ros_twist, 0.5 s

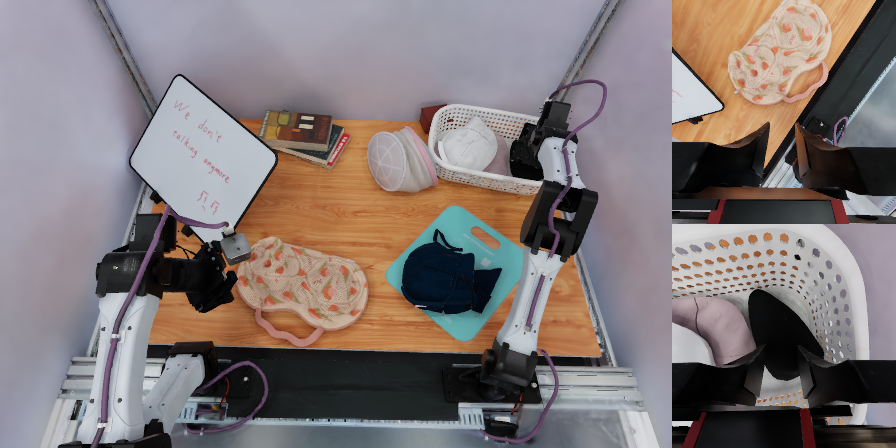R 587 -494 41, 59 -25 -77, -38 -92 0, 49. L 136 240 190, 32 -55 -77, -86 -51 1, 37. Camera -172 12 955, 51 2 -86, 2 -100 -1

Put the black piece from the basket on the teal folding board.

right_twist: {linear: {x: 0.002, y: 0.004, z: -0.002}, angular: {x: -0.01, y: 0.00, z: 0.01}}
right_gripper: {position: 0.000}
left_twist: {linear: {x: 0.000, y: 0.000, z: 0.000}, angular: {x: 0.00, y: 0.00, z: 0.00}}
left_gripper: {position: 0.038}
